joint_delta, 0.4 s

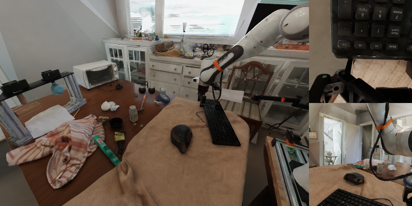R joints -41 41 6 -102 -8 142 -55, 537 -368 16, 0 0 -100, -43 90 1, 84. Camera 396 524 544, 45 -72 -53, -85 -53 0

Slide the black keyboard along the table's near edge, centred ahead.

R501503501508501496501501
